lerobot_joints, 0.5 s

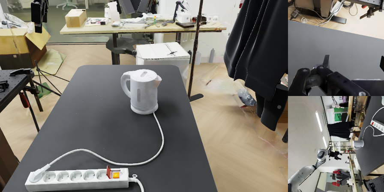R joints 3 -13 0 -136 7 107 -11, 389 51 421, -26 10 -96, -15 98 14, 88. Camera 742 -710 624, 1 84 -55, 100 -2 0
{"j1.pos": 3.4, "j2.pos": -13.3, "j3.pos": -0.2, "j4.pos": -136.1, "j5.pos": 7.2, "j6.pos": 107.5, "j7.pos": -10.5, "grip.pos": 100}

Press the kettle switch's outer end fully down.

{"j1.pos": 4.1, "j2.pos": -8.0, "j3.pos": 1.4, "j4.pos": -133.3, "j5.pos": 7.6, "j6.pos": 113.8, "j7.pos": -4.4, "grip.pos": 83}
